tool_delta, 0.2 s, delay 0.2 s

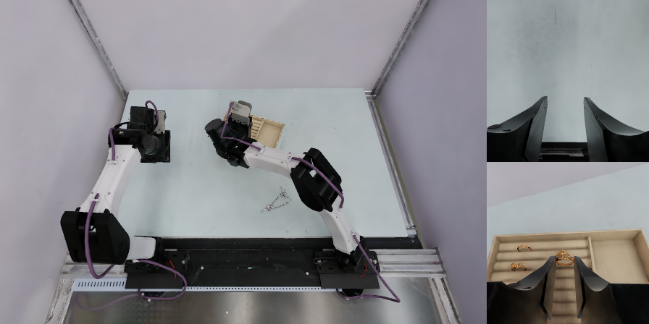R 7 780 629, 39 15 91, 92 0 -40, 20. L -279 781 482, 0 86 50, 100 0 -1, 40. Camera 952, -1 86 51, 100 1 0

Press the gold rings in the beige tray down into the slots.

R479500499504491499490 L500500500500500500501
